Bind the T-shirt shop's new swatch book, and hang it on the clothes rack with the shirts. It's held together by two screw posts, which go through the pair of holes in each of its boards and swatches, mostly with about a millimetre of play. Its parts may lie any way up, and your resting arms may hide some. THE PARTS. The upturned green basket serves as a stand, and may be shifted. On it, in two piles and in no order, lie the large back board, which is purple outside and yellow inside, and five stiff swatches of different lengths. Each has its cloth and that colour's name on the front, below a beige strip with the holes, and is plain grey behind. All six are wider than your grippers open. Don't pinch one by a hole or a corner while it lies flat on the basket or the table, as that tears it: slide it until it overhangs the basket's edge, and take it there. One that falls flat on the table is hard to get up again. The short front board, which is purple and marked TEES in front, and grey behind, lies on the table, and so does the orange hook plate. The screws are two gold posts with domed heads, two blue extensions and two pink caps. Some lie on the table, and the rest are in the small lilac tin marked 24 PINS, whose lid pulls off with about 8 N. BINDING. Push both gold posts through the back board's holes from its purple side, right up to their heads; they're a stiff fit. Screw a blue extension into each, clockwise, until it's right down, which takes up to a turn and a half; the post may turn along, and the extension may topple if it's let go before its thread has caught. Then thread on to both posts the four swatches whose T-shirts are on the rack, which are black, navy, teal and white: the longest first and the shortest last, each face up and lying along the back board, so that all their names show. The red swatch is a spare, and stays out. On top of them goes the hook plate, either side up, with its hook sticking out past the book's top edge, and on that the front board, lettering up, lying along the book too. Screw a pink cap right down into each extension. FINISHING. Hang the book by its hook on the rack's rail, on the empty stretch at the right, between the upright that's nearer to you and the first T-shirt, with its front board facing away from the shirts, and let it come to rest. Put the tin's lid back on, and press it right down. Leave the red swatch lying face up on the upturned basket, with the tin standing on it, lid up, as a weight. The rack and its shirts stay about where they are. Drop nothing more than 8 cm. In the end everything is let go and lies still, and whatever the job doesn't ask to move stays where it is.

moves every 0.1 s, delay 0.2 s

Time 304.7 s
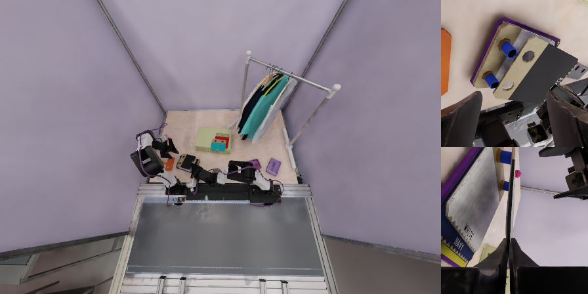C562 R439724332414524544477403508003 L410716349549586514582449527069

R501497500499500498497
R501490500500500499497
R500482500500500501497
R502476499500500503497
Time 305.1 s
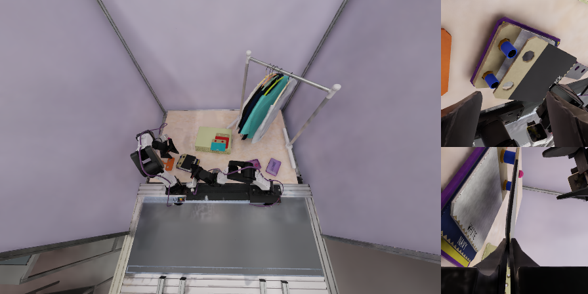C562 R440725332414526544475404509004 L410716349549586514582449527069

R504473498500500505496
R506473498500500506496
R507473498501500507496
R506470498501500508497
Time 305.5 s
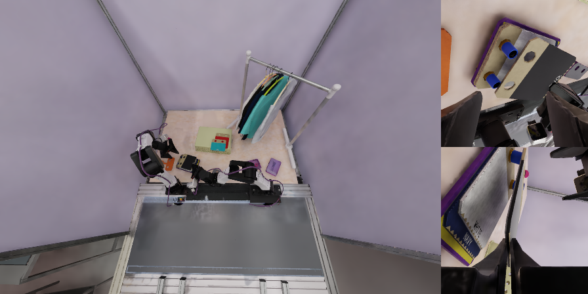C562 R441726331415531544471405509004 L410716349549586514582449527069

R504463499501501510497
R502463500501501511497
R499464500501501511497
R497464501501501511497
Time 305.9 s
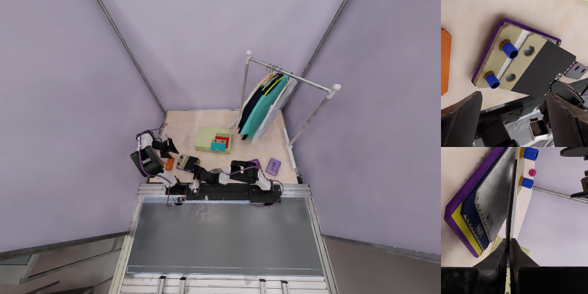C562 R444728330416534543467406510004 L410716349549586514582449527069

R497465502501501512497
R497465501501501512497
R496464502501501512497
R495465502501501512497
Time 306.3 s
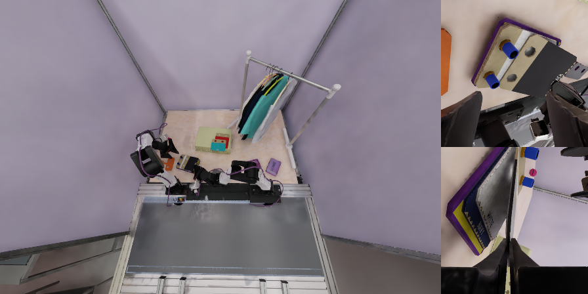C562 R445728330417534543466406510004 L410716349549586514582449527069

R493466502501501512497
R493468502501501512497
R492470502501501512497
R493475502501501511498
